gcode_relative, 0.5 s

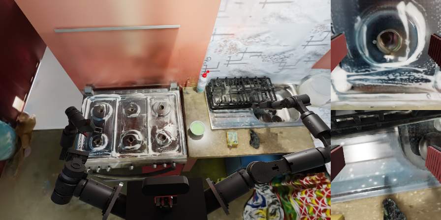R 522 -699 187, 42 -7 -91, -15 -99 1, 86. L 375 469 155, 1 1 -100, 0 -100 -1, 86. Camera -97 3 1366, 47 -2 -88, -5 -100 0

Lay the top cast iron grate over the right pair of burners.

T1 G91 G1 X95.3 Y35.7 Z80.4 A-0.6 B-7.8 C7.7 S85.6
